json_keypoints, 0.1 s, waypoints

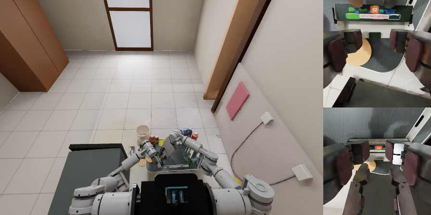R 495 21 63, -12 35 -93, -94 -34 0, 43. L 464 85 61, 6 -16 -98, -94 -35 0, 67. Camera -86 66 1549, 65 -3 -76, -3 -100 2
{"right": {"points": [510.0, -21.3, 173.9, 524.7, 31.6, 62.7, 465.6, 10.6, 62.6]}, "left": {"points": [457.2, 104.4, 179.0, 423.4, 69.4, 60.9, 505.0, 99.8, 60.7]}}

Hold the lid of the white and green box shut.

{"right": {"points": [507.8, -17.2, 172.0, 522.8, 35.4, 60.7, 463.8, 15.0, 60.6]}, "left": {"points": [458.5, 102.8, 176.9, 425.4, 67.6, 58.7, 506.9, 97.5, 58.9]}}
